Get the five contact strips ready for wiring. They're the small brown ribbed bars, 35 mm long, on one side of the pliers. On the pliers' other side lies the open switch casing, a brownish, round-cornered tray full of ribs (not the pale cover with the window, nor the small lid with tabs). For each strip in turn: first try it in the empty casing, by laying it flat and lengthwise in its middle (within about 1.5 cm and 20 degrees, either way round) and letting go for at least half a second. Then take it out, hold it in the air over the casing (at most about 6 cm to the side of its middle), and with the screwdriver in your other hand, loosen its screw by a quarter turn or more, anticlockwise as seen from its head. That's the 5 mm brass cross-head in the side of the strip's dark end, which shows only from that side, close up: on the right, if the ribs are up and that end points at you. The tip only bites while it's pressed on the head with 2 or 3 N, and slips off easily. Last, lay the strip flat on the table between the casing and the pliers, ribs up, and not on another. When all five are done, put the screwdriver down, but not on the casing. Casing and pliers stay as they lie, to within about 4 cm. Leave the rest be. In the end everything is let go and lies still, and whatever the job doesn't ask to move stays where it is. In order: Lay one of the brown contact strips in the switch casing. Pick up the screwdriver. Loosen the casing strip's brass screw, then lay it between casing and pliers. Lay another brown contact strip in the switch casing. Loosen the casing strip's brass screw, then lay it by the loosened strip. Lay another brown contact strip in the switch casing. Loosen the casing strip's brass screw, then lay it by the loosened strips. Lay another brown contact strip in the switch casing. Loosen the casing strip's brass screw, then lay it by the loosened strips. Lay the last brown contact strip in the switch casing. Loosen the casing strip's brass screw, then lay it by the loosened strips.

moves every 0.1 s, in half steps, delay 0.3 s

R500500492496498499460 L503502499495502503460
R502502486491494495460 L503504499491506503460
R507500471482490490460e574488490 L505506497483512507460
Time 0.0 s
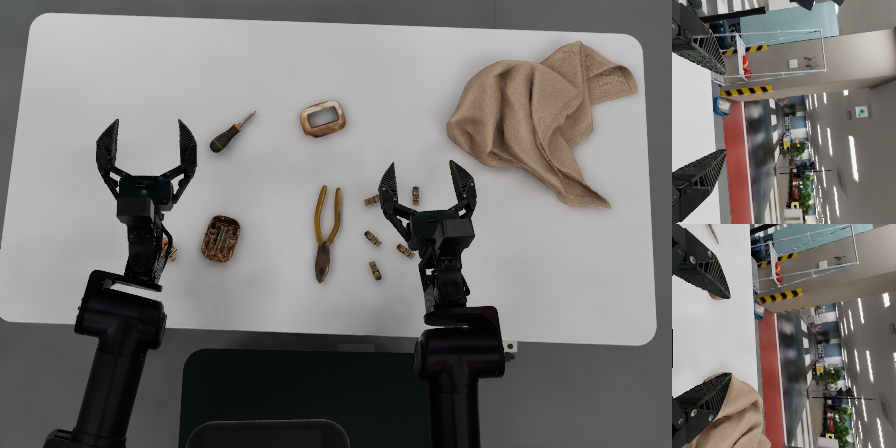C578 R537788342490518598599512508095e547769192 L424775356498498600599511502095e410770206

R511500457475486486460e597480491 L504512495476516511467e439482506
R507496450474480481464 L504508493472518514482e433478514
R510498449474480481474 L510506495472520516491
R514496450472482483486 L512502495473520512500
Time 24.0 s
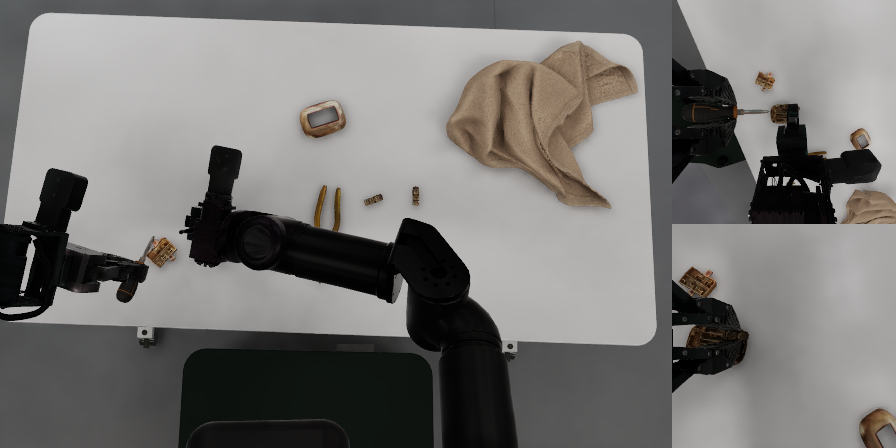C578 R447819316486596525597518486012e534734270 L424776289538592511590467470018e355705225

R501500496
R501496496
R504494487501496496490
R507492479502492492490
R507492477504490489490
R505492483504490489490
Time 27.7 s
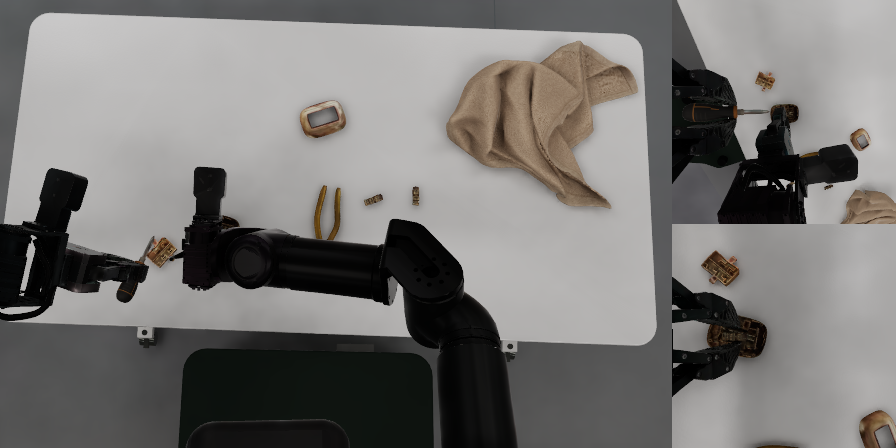C578 R449819308495596526600506497021e533732271 L424776289538592511590467470018e355705225

R501504496
R501504496
R501504496
R499502496
R499502496
R497502495
R497502495500500500480
R499502496500500500480
R499502496500500500486
R499502496498500499489
R499502496498498499489
R499502496498498499489
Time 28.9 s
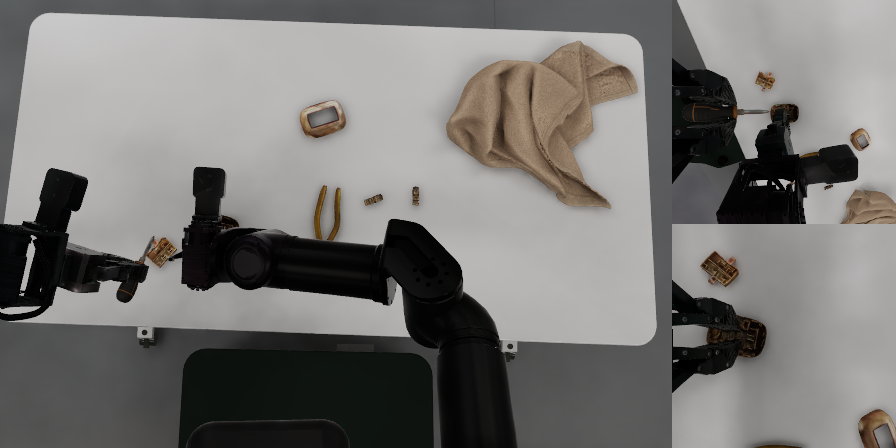C578 R449819309495596527600506496012e533732271 L424776289538592511590467470018e355705225

R499502496
R499502496
R499490496
R499478496
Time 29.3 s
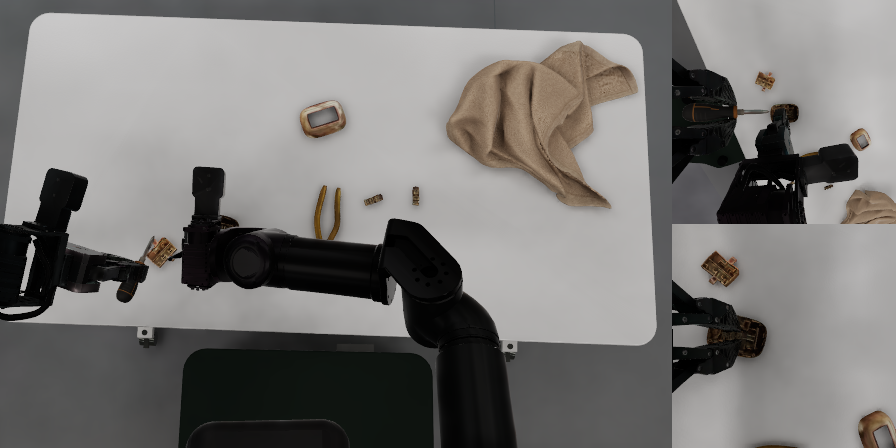C578 R449819308495596526600506497012e532732271 L424776289538592511590467470018e355705225

R499464502507494504490
R499456510516486509490
R499462510521478513490
R500468508522476515490
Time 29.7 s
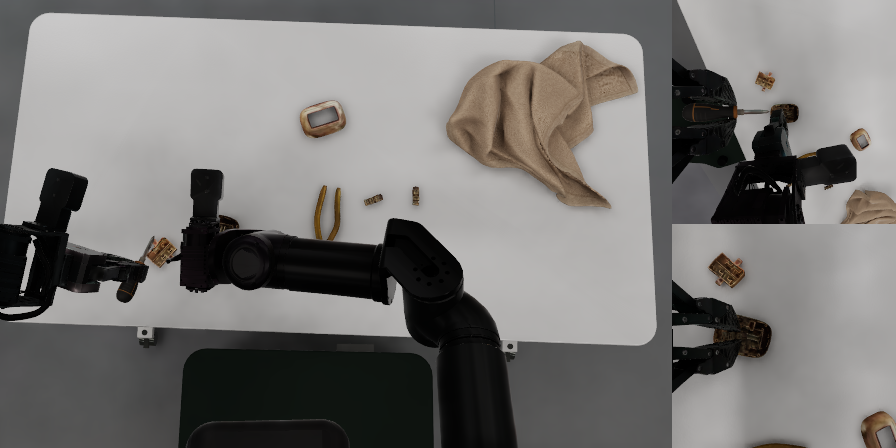C578 R449817307495596526600506498012e534732272 L424776289538592511590467470018e355705225

R502470507522474515490
R500470506524474516490
R501468509524474516490
R502470507523474514490 L502500501501500503490
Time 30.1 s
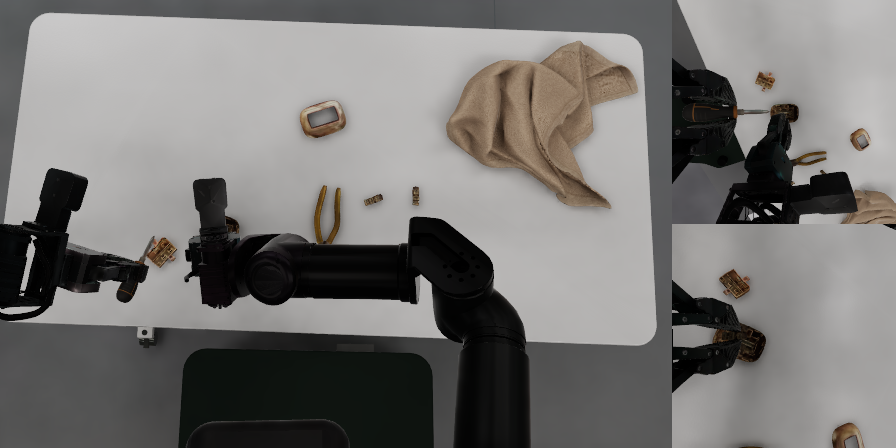C578 R448811308480591537598515516012e543730273 L424776289538592511590467470018e355705225

R501470511525474514490 L505502504503502509490
R500470508524474516490e552498489 L510502503506504514490
R502472507522474515490e550500487 L516502503507504517490
R501470509522476515490 L516502503507504519490
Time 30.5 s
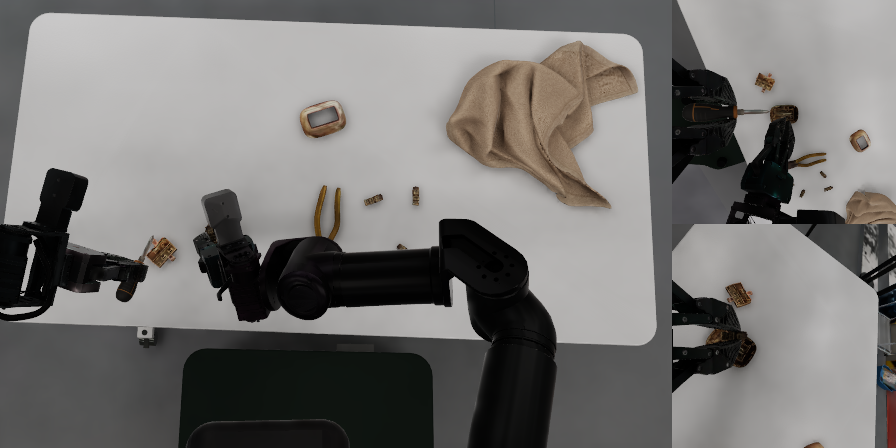C578 R447805309462580546590521538012e554728272 L424776289536593512590469470018e355705225

R499470510525476514490 L518504503507506519490
R499470510525474514490 L518504503507506517490
R498470512522474515490 L516502503507504517490
R500468515522476515490 L516502503507504519490
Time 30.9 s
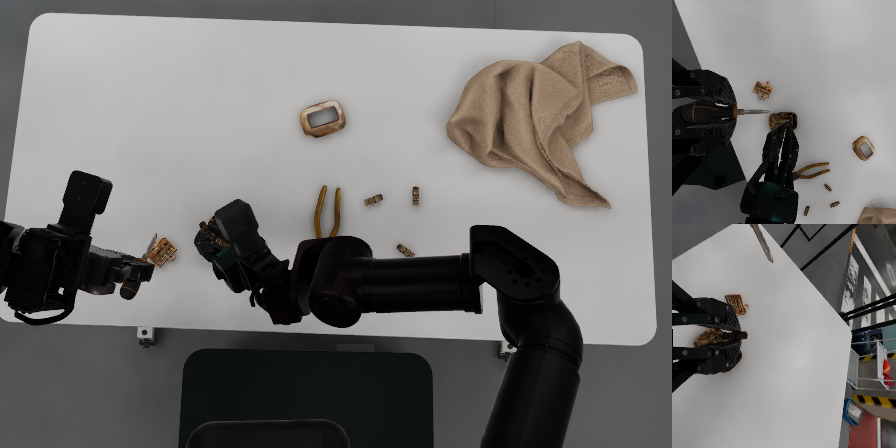C578 R446800309445568549579523556012e562728270 L425777290525596516593481468018e356707229

R502468515525476514490 L518502503507506519490
R500470515525476514490 L518502503507506519490
R499470516524476516490 L516502503509506518490
R499470516524476516490 L516504501507506517490e515496532
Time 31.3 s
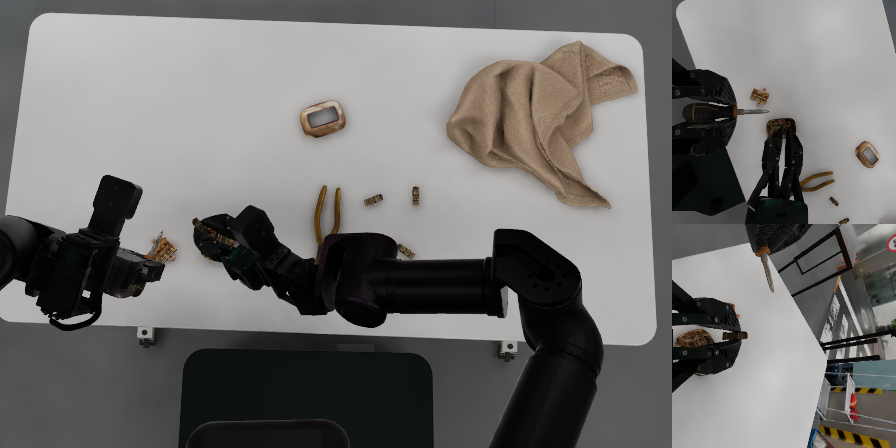C578 R444794310427551545561520577012e569726268 L428777292510597521593498464018e359711235

R499474516523476514490 L513504506505504516490e516488535
R498476514519480512490 L510502509506504514490
R500482515514488509490e503514490 L508502507503502509490
R500488508511492506490e502514492 L508502509
